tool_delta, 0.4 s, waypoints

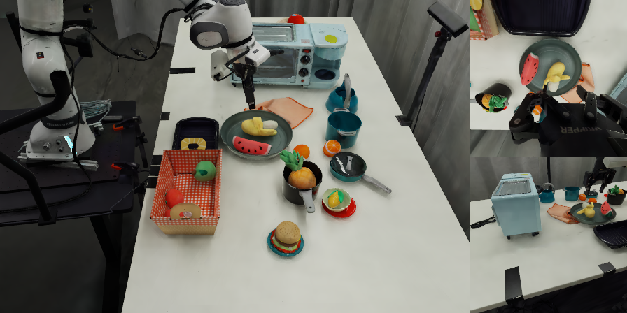R 55 772 1089, 18 98 2, -4 -2 100, 75. Camera 924, 0 69 73, 100 0 0

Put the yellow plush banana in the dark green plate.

R504499503503501502501
